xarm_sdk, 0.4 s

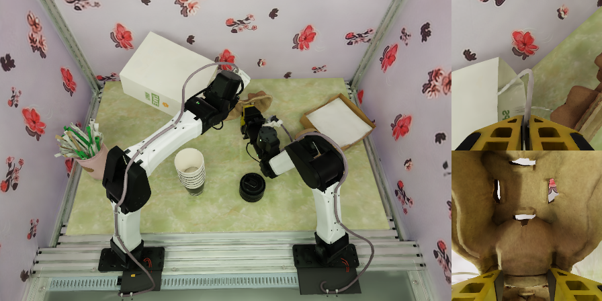R 482 -68 150, 95 32 4, 0 14 -99, 34. L 472 9 282, 88 -8 -47, -37 -73 -58, 3. Camera -168 8 965, 51 0 -86, -2 -100 0
right.set_servo_cartesian([482.2, -68.5, 149.9, -87.5, 7.4, -70.8])
right.set_gripper_position(309)
left.set_servo_cartesian([471.7, 9.3, 281.8, -129.0, -41.9, -66.7])
left.set_gripper_position(32)

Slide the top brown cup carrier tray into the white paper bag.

right.set_servo_cartesian([482.0, -69.7, 161.3, -85.2, 7.7, -70.5])
right.set_gripper_position(300)
left.set_servo_cartesian([471.6, 8.6, 281.6, -129.1, -42.0, -66.8])
left.set_gripper_position(0)
